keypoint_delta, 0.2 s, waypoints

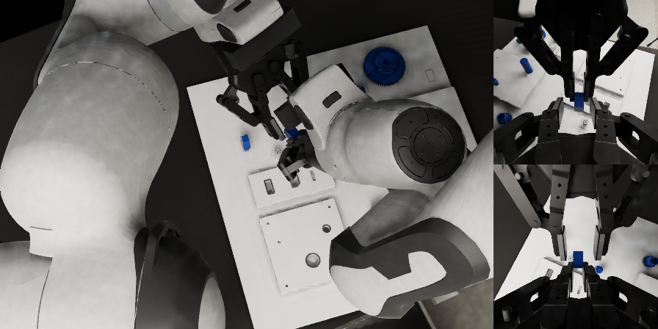R 73 914 323, -27 90 33, 77 0 64, 12. L 53 906 352, 45 71 -54, -76 -1 -65, 33. Camera 1017, 0 95 30, 100 0 0

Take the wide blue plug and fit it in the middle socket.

R500500500509500508491500493 L499501497498501500499501499
